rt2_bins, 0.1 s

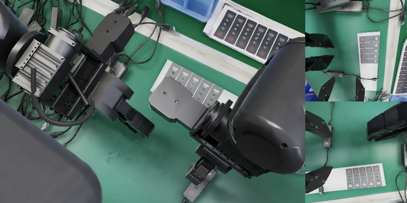R 266 -145 55, 0 1 -100, 100 -3 0, 81. L 227 -17 71, 5 -45 -89, 1 -89 46, 20. Camera 138 -98 750, 20 13 -97, 57 -82 1

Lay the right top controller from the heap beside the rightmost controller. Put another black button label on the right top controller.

0 146 137 126 128 129 136 64 128 142 130 145 126 134 171
